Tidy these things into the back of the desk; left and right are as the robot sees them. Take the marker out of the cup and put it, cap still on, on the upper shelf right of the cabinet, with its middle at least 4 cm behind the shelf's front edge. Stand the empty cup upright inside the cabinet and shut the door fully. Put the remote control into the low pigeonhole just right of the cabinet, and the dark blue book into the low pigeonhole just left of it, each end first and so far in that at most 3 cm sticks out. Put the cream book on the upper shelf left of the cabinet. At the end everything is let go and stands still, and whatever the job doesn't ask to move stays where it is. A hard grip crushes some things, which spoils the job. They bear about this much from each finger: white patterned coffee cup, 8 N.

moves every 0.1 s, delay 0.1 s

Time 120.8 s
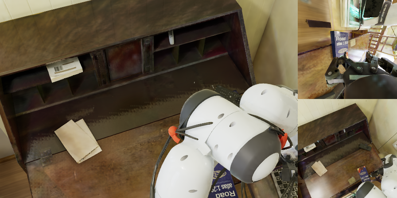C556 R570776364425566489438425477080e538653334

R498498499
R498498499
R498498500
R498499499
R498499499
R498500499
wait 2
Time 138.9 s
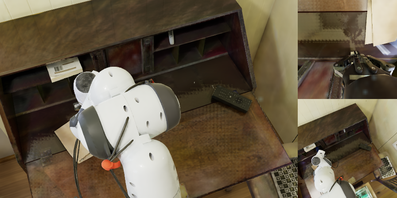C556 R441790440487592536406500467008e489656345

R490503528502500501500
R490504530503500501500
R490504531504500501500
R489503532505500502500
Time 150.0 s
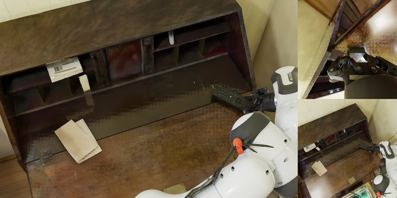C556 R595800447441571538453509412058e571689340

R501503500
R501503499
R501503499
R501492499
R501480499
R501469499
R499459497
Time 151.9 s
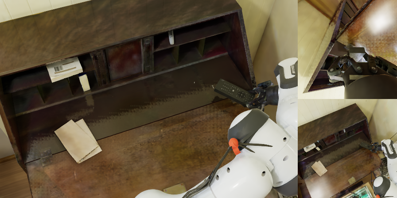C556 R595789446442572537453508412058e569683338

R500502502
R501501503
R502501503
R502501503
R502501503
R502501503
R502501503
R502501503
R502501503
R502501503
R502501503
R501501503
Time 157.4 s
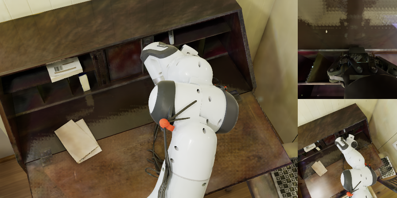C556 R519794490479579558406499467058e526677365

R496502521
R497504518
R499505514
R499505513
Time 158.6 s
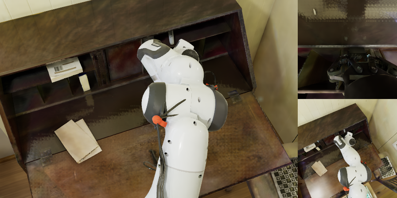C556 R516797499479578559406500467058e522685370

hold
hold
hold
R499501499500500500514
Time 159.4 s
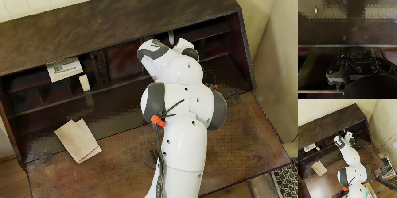C556 R516797500479579558406500466070e522684370

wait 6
R503487490
R507474481
R509463469
R510455458
R507456448501498500510
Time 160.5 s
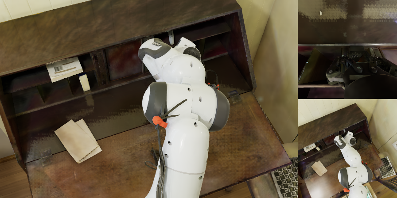C556 R518791497479578559406499467070e524679367

R504462442502497500510
R502469442502497500509
R502479451502497499500
R502484457501497498508
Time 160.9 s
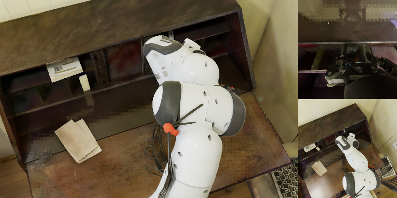C556 R519782485475576560406497465080e530669358

R501486462501498498508
R501487466501498498508
R501487470502499498500
R502488474502499498500
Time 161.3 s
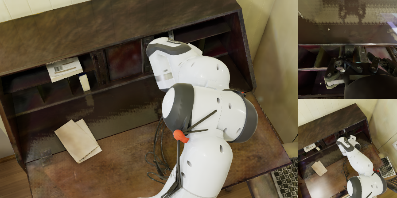C556 R518780478474575561407497464088e534665353

R502489477501499497500
R502491479501499497500
R502491480501499497500
R502490480
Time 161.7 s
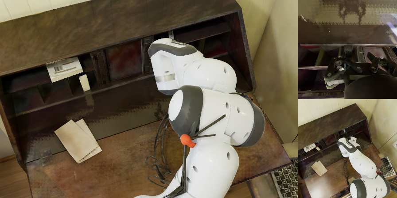C556 R518778474473574561407497463088e537663350

R503490481
R504491484
R503493487
R502494490
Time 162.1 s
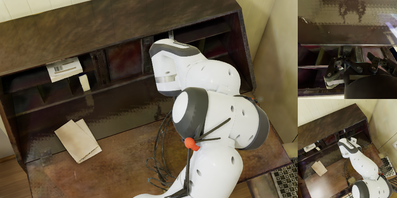C556 R518777472473574562407497462088e538663348

R502494491
R503494491
R503494492
R503494492
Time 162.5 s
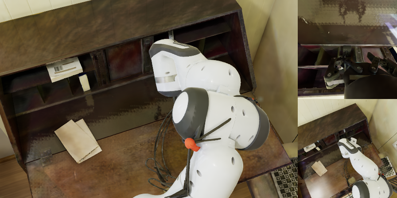C556 R518777471473574562407498462088e538662347

R503494492
R502495494
R501497496
hold
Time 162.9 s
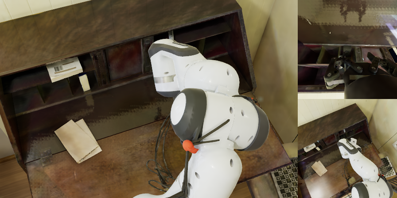C556 R519775469475575562407500462088e537660346

hold
R500501502
R500501502
R500501502
R500501502
R500501502
R500501502
R500501502
R500501502
R500501502
R500501502
R499501502
R499501502
R499501502
R500501502
R500500502
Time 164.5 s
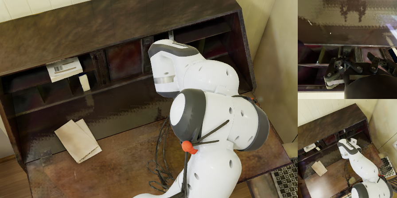C556 R519776469475575562407500462088e537660346

R500500502
hold
hold
hold
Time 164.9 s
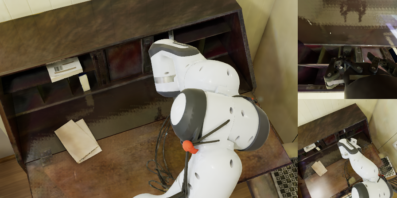C556 R519776469475575562407500463088e537660346

hold
hold
hold
hold
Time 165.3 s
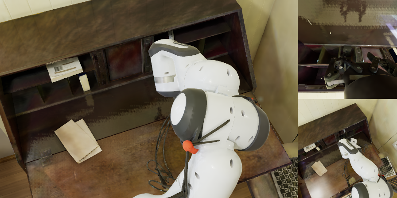C556 R519776469475575562407500462088e537660346

hold
hold
hold
hold
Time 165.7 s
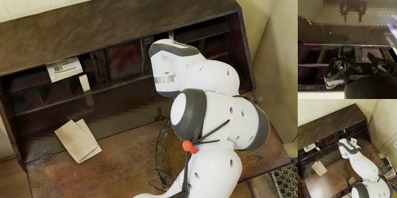C556 R519776469475575562407500462088e537660346

hold
hold
hold
hold
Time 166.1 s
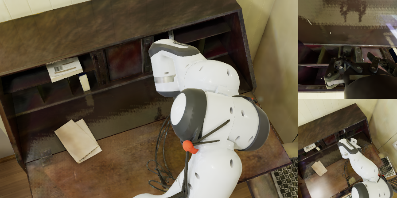C556 R519776469475575562407500462088e537660346

done
